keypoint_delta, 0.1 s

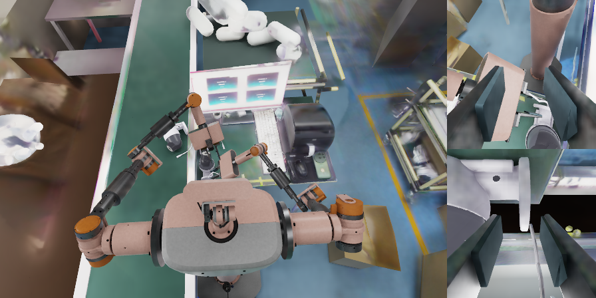R -86 1224 552, -72 69 -9, 12 -1 -99, 31. L -66 1031 546, 31 72 -62, -93 11 -34, 32. Camera 1309, -2 87 50, 100 3 0

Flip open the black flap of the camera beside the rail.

R507479505500498500500499500 L500503499505499500496500498
